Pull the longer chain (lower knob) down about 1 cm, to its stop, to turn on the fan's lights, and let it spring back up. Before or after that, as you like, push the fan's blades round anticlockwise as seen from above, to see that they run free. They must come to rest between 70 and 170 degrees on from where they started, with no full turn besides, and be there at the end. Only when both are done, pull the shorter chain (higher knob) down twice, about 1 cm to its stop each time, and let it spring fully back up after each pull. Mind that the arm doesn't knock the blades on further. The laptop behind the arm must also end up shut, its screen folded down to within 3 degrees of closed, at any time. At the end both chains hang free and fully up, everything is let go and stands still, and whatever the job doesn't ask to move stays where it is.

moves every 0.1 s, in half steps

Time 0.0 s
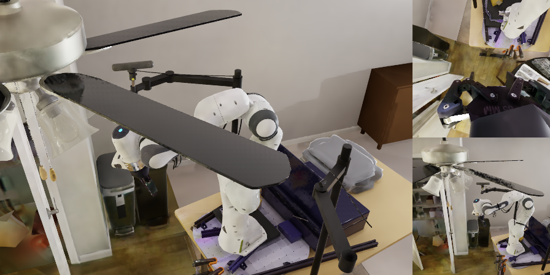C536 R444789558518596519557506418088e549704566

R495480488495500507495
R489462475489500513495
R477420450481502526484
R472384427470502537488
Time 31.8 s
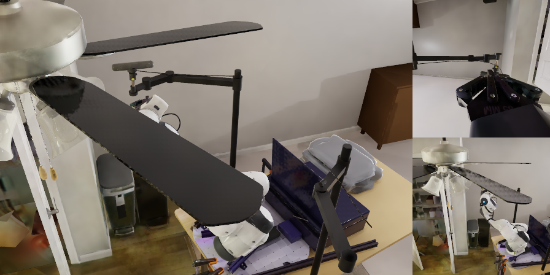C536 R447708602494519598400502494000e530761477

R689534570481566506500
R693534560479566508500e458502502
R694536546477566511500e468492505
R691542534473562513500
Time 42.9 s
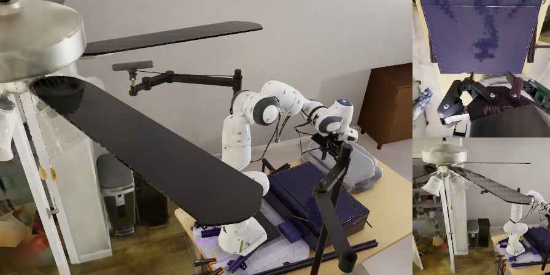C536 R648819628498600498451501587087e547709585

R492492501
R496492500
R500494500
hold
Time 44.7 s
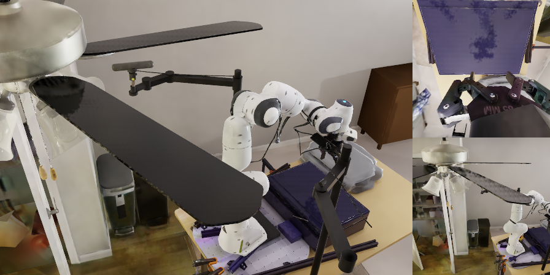C536 R647818628498600500451499587087e547707582

hold
R502496500
R502496502
R502496502
R502496502
R500496502
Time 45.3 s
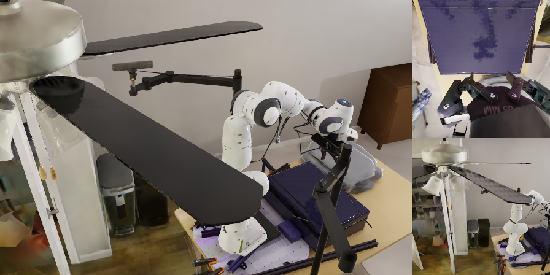C536 R648818628498600500451499587087e547708582

hold
hold
hold
hold
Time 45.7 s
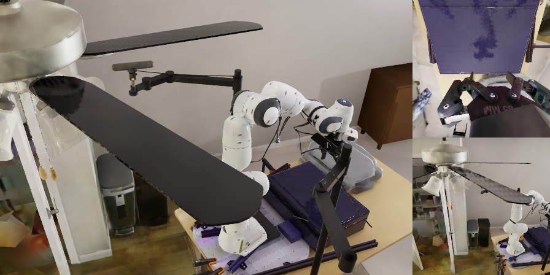C536 R648818628498600500451499587087e547708582

hold
hold
hold
hold
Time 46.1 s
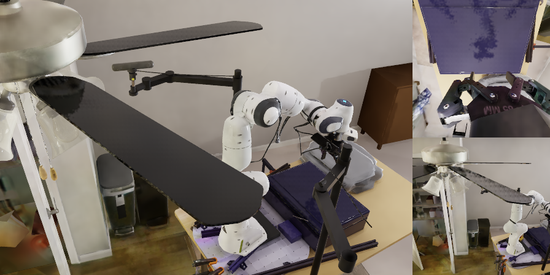C536 R648818628498600500451499587087e547708582

hold
hold
hold
hold
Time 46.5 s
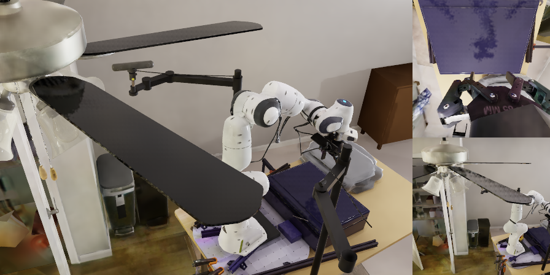C536 R648818628498600500451499587087e547708582

done
